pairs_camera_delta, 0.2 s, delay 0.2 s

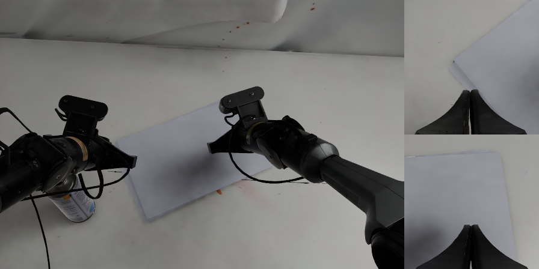R 76 -3 768, -21 -6 97, 94 -29 19, 0. L -186 24 691, 12 -5 99, 97 23 -11, 0. Camera 725, 0 -53 -85

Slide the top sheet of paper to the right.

R: position x=-9 y=-9 z=+31 rotation rx=-0.4 ry=+0.2 rz=+0.4 | L: position x=+2 y=-2 z=+57 rotation rx=-5.6 ry=-0.4 rz=-0.9
